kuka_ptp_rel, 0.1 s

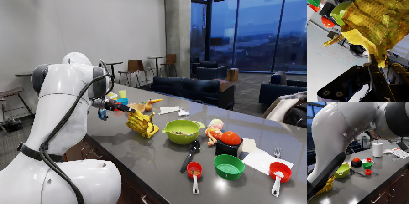R joints 53 44 11 -78 -70 81 97, 530 427 166, 61 -72 -34, 53 69 -49, 16. Camera -34 -334 537, 66 68 -32, 71 -71 -6

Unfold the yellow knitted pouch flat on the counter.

PTP_REL {A1 0.47, A2 0.46, A3 0.07, A4 -0.13, A5 0.99, A6 -0.64, A7 1.31}
GRIP(0.0)
